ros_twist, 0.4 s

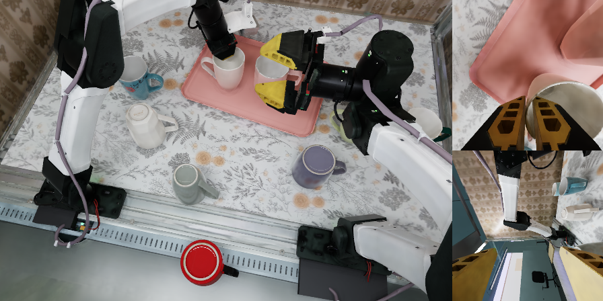R 222 -64 287, 0 100 -1, -2 -1 -100, 89. L 430 47 89, 17 -21 -96, -85 -53 -4, 7. Camera -119 -67 701, 40 8 -91, 20 -98 0

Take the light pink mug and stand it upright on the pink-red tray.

right_twist: {linear: {x: 0.000, y: 0.000, z: 0.001}, angular: {x: 0.00, y: 0.00, z: 0.00}}
right_gripper: {position: 0.089}
left_twist: {linear: {x: 0.001, y: -0.001, z: -0.001}, angular: {x: 0.01, y: 0.01, z: 0.00}}
left_gripper: {position: 0.000}
